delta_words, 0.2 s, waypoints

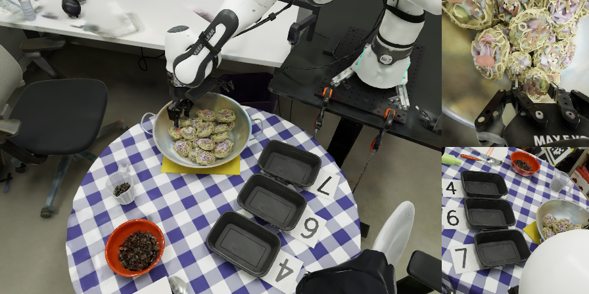R -143 917 802, -4 97 -25, -51 -23 -83, 57. Camera 958, 0 80 60, 100 0 0

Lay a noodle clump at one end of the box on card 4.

R right 6 up 59 away 14 tipaway 4 tipright 1 close 39
